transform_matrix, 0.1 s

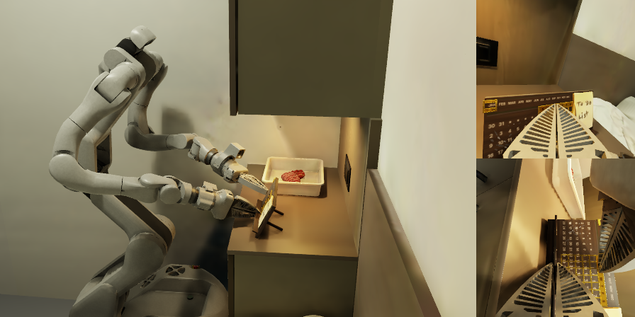R 449 -161 29, 84 37 -39, 42 1 91, 5. L 478 -152 110, 79 -56 -26, -50 -83 25, 0. Camera 554 -1766 822, -10 93 -34, 99 10 0
right matrix: -0.339 0.420 0.842 0.449 0.929 0.009 0.369 -0.161 0.147 0.907 -0.393 0.029; gripper: 0.005
left matrix: 0.353 -0.502 0.789 0.478 0.067 -0.828 -0.557 -0.152 0.933 0.249 -0.259 0.110; gripper: 0.000

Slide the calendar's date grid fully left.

right matrix: -0.339 0.420 0.842 0.449 0.929 0.009 0.369 -0.161 0.147 0.908 -0.393 0.029; gripper: 0.000
left matrix: 0.348 -0.499 0.794 0.487 0.070 -0.830 -0.553 -0.154 0.935 0.248 -0.254 0.108
